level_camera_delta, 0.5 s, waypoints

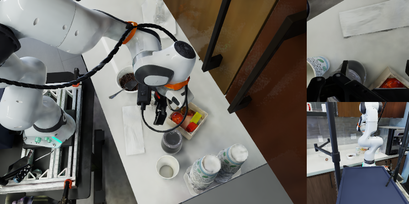R 11 867 383, -24 96 -16, 3 17 99, 88. Camera 1049, 0 89 45, 100 0 0

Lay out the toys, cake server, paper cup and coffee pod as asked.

R634526527519488490500
